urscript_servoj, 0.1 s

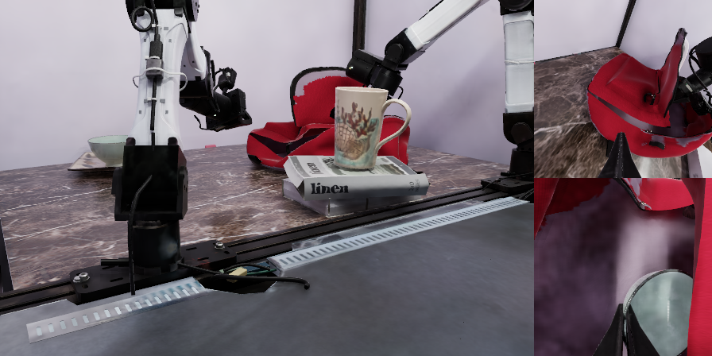R joints 29 97 59 -29 -14 -66, 320 -199 54, 22 38 -90, 97 2 25, 6. L joints -30 120 76 16 36 -7, 429 33 122, 31 -87 -37, -81 -45 38, 0. Camera -552 563 269, 83 -49 -25, -51 -86 -1
servoj([0.5036, 1.6983, 1.0347, -0.5101, -0.2390, -1.1452]) # right
rq_move(239) # right
servoj([-0.5304, 2.0951, 1.3281, 0.2849, 0.6357, -0.1186]) # left
rq_move(255) # left

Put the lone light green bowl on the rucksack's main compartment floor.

servoj([0.5027, 1.6957, 1.0330, -0.5151, -0.2398, -1.1451]) # right
rq_move(203) # right
